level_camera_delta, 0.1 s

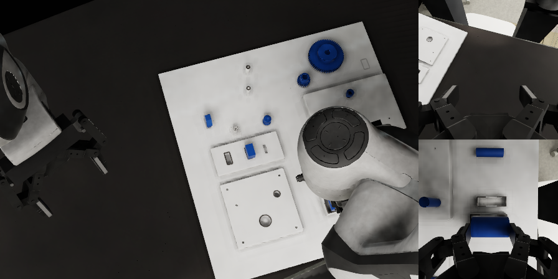R 199 951 223, 20 98 6, 27 0 -96, 55. L -184 828 194, 30 88 -37, -77 0 -64, 85. Camera 1017, 0 95 30, 100 0 0

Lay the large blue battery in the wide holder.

R499502502500500500460 L500500500500500500501
